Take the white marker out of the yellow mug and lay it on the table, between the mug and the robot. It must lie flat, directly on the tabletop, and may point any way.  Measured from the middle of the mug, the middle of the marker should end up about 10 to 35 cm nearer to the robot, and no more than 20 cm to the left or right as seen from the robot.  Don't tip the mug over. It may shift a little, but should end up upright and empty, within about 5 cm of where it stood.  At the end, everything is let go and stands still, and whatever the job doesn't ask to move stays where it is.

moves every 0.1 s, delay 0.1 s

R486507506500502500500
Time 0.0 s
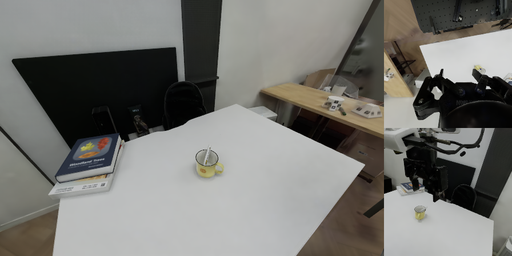C535 R615522326499599515408505462089e635429201

R471513513500503500500
R450524522499506500500
R434532528498508501500
R425538534497510501500
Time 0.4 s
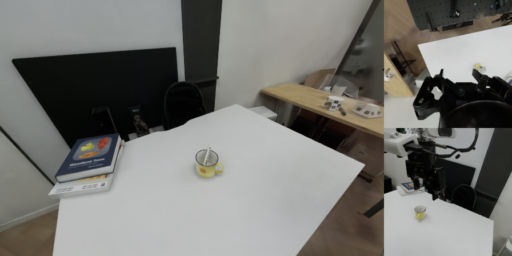C535 R607525329499599516407505465089e633426207

R422540538496512501500
R421542542496514501500
R420543544495515501500
R420545544495517501500
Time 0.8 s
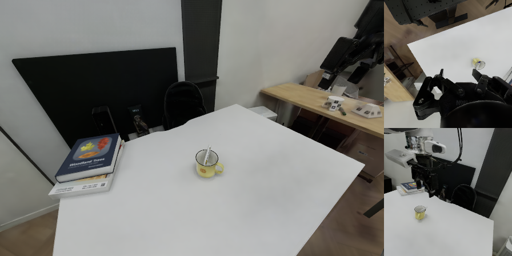C535 R583537338500599515403504477089e623418231

R419547544495518501500
R419549543495520502500
R420551543495521502500
R422553543496523502500
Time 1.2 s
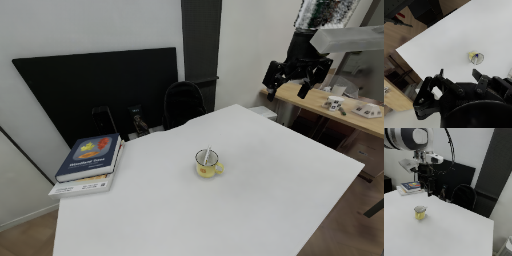C535 R561550347501599510400501495089e609420256

R423555543496524502500
R425558543496526501500
R427561542496527501500
R431565541496529500500
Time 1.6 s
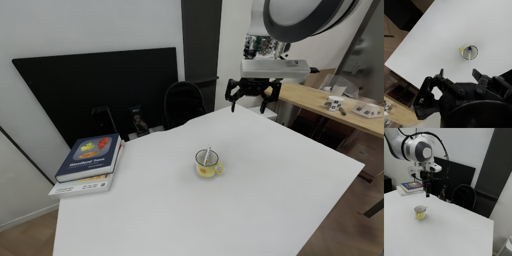C535 R543564355500600506401499517089e597428274

R435569539496530500500
R446570535496529500500
R455570530496527500500
R468563523496520500500
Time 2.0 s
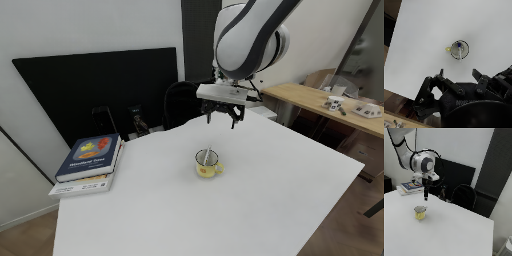C535 R524585364499600502411498546089e583446290

R477557519497513500500
R486537515499508499500
R491519512500505500500
R493505510501503500500
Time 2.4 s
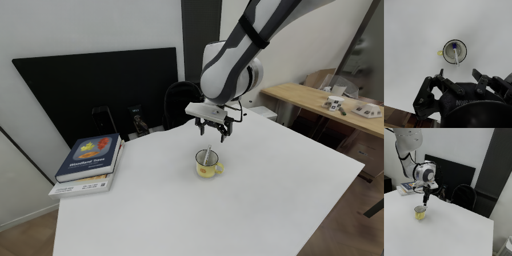C535 R520600367500600499416500555089e577458297

R493497508
R495496506
R496497504
R498499502
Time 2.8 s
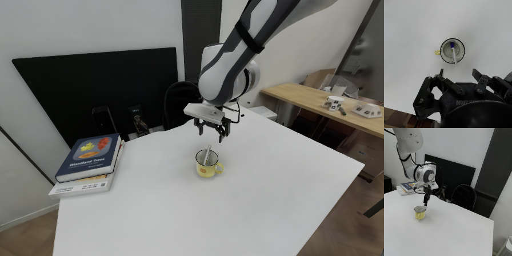C535 R519600369499600500417499556089e576460297

hold
hold
hold
hold
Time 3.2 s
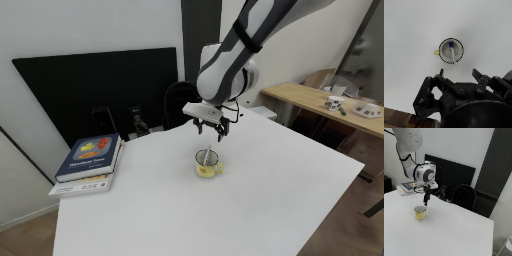C535 R518599369499600501417499556089e575460297

hold
hold
hold
hold
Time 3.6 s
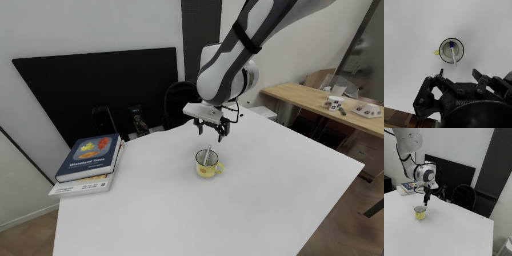C535 R519600369500600500417500556089e575460297

R500507496500497500487
R499514492500495500487
R499523491500492500476
R499529492500489500485
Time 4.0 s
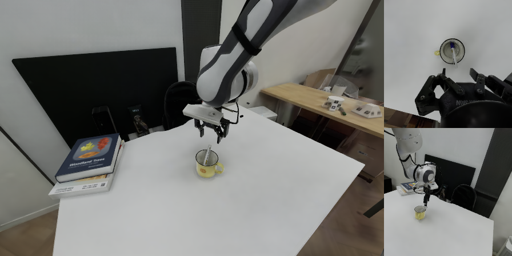C535 R519602367501600499417501555076e575461298

R498529496501490501474
R497527500502492502482
R496522503502494502476
R496517504502496502486
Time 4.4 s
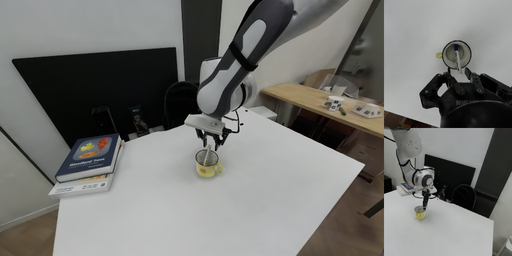C535 R520610365501600498414502550049e573465299

R495510504502496502487
R495504504502496502500
R496501504502496502500
R496500504502497502500
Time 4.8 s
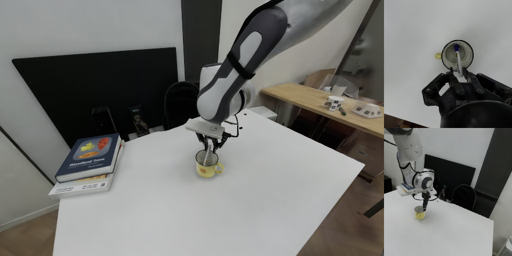C535 R519613365501600498413502550036e572468300

R497500503502497502500
R497501502502497501500
R498501501502497501500
hold
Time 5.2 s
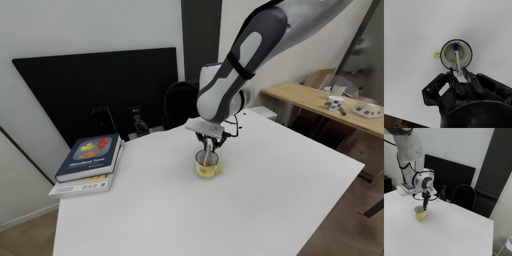C535 R519613366501600500412501548036e572468300

hold
hold
R502499499
R502499499
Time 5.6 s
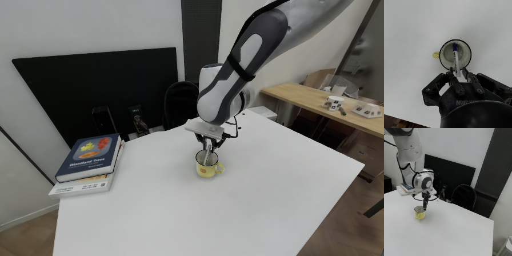C535 R518613366500600501412500547036e572468300

R502499499
R501499498
R501499498
R501499498
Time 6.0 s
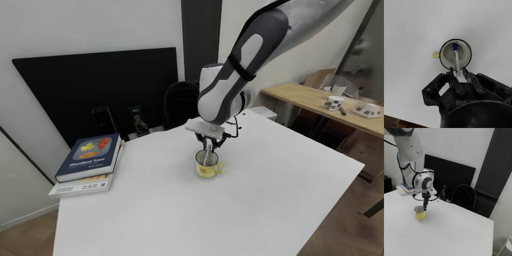C535 R518613366500600501412500547036e573468300

R501499498
R501499498
R501499498
R501499498
R501499498
R501499498
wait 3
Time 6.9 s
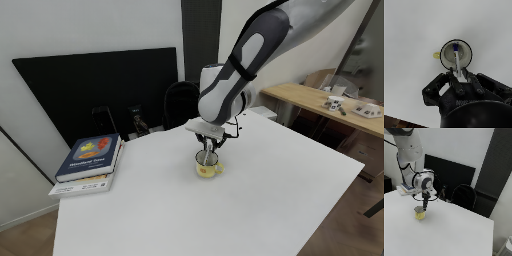C535 R518613366500600500412500547036e573468300

hold
hold
R500499501500500500465
R500499501500500500465
R500500501500500500467
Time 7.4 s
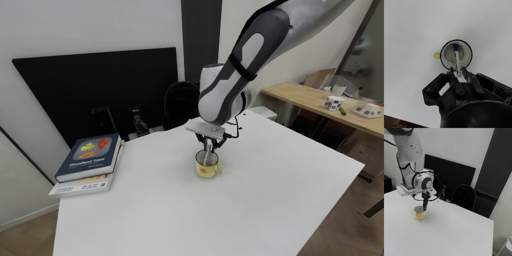C535 R518613366500600501412500547024e573468300

R500500500499500500477
R500500500499500500485
R500500500499500500486
R500500500499500500486
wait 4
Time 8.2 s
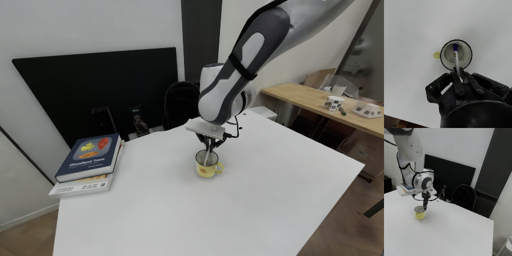C535 R519613366500600500412500547015e573467300

R501488503
R502476506
R503455511
R505439513
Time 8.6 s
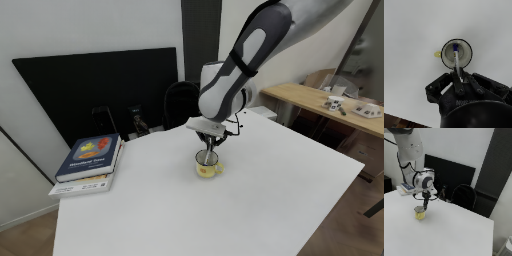C535 R519609367500600500412501547015e575464300

R514430498494501504490
R524428481486501508490
R538448457477501513490
R550468443471500517490
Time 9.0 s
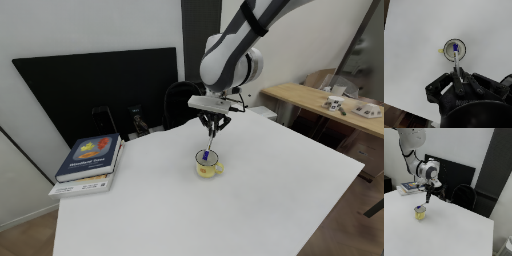C535 R523589366495599488412501547015e584454299

R554497435469500518490
R553518433470501518490
R545539438473501516490
R537551443475502514490
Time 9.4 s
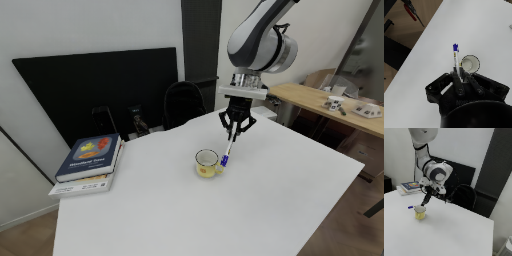C535 R541590347478588457411501546015e599450302

R527564453479502512490
R520573461482502510490
R512577473489503507490
R506577483494503504490
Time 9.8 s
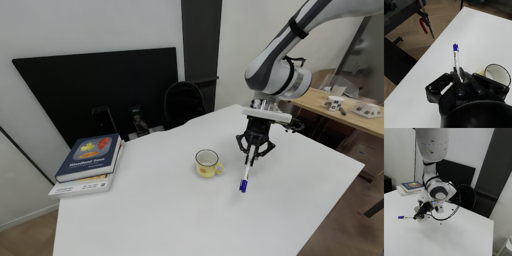C535 R550604333471576442411501545015e606458310

R500570495498503502490
R498564503
R498553508502503499490
R500546511502503498490
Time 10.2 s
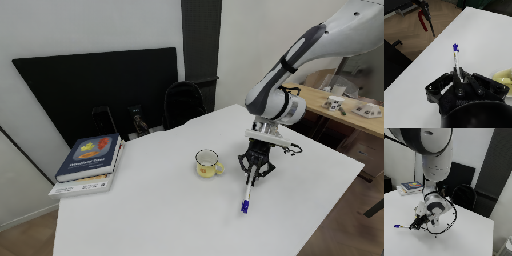C535 R551623327467571437411499546015e607473317

R501536511503502498490
R502530511503502497490
R503523510503501497490
R503519509503501497490
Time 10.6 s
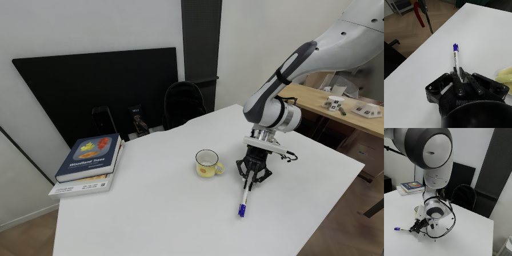C535 R551628328466570437412499547015e607479318

R504516508503501497490
R504515507503501496490
R504515507503501496490
R504515507503501496490
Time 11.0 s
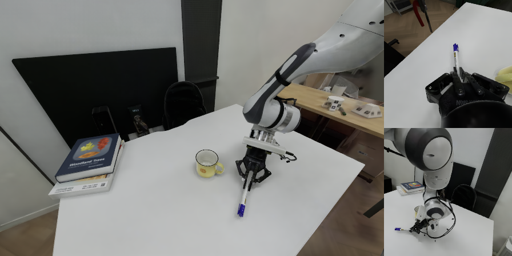C535 R551629328466571438412498547015e607480319

R503514505502501497490
R501510503
R499506502
R499502501
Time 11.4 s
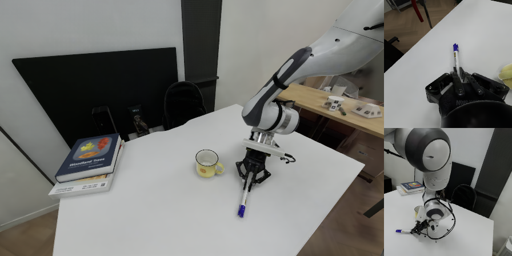C535 R551633329467573439412499547015e605481319

hold
hold
hold
hold
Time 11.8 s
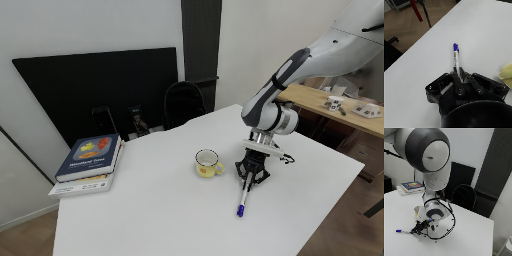C535 R551633330467573440412499547015e605482319

hold
hold
R500499500500500500525
R500498500500500500525
